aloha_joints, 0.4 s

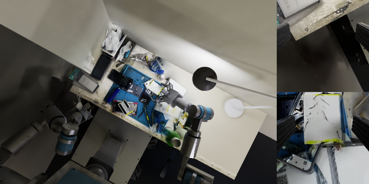R joints 155 -85 -120 -39 55 84 -64, 600 -85 50, 13 47 -87, 98 -19 5, 75. L joints 43 93 -31 -115 -40 146 -51, 317 255 148, 14 26 -95, -47 -83 -30, 85. Camera 478 -9 1098, 4 2 -100, 48 -88 0
[0.754, 1.631, -0.543, -2.009, -0.691, 2.556, -0.898, 0.92, 2.713, -1.480, -2.100, -0.678, 0.957, 1.467, -1.126, 0.80]

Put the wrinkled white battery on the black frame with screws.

[0.747, 1.635, -0.537, -2.003, -0.689, 2.554, -0.897, 0.93, 2.697, -1.493, -2.054, -0.671, 0.912, 1.469, -1.144, 0.81]
